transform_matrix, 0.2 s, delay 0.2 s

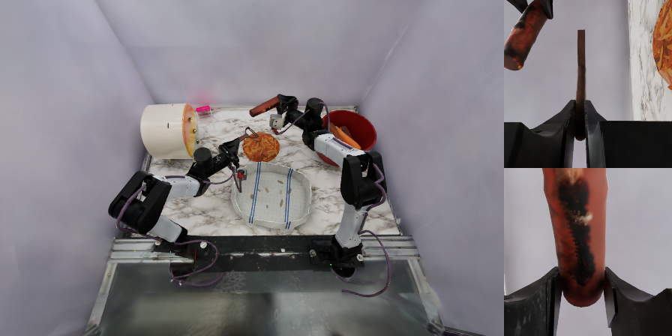R 551 -48 261, 60 80 -6, 14 -4 99, 40. L 382 107 184, 67 -74 -6, -8 2 -100, 9. Camera -110 16 853, 49 3 -87, 7 -100 0
right matrix: -0.790 0.145 0.596 0.551 0.597 -0.039 0.801 -0.048 0.139 0.989 -0.055 0.261; gripper: 0.040
left matrix: -0.737 -0.077 0.671 0.382 -0.674 0.016 -0.739 0.107 0.046 -0.997 -0.064 0.184; gripper: 0.009

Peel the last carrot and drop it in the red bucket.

right matrix: -0.790 0.154 0.593 0.550 0.594 -0.039 0.803 -0.048 0.147 0.987 -0.061 0.254; gripper: 0.000
left matrix: -0.721 0.130 0.681 0.447 -0.693 -0.146 -0.706 0.051 0.008 -0.981 0.195 0.211; gripper: 0.000
